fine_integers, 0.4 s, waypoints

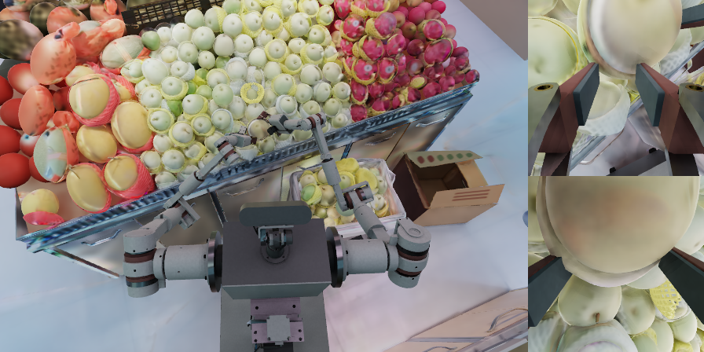R 681 15 1046, 55 49 -68, 35 60 72, 73. L 603 81 1050, 57 -30 -77, -37 -93 8, 34. Camera -199 24 2222, 46 0 -89, -3 -100 -2
68076,1549,104613,7813,24350,9661,7264,60313,8064,104968,27304,-4784,9641,3407

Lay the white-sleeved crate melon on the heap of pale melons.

68226,2454,103605,8014,24426,9732,7196,60828,8537,103810,27262,-4775,9640,3377
